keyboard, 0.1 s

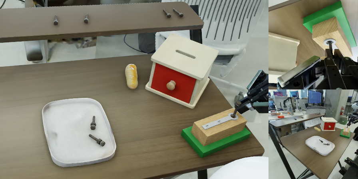R 352 599 714, -65 76 -1, 2 0 -100, 13. Camera 690, 9 63 77, 99 -15 0

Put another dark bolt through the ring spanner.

> x13
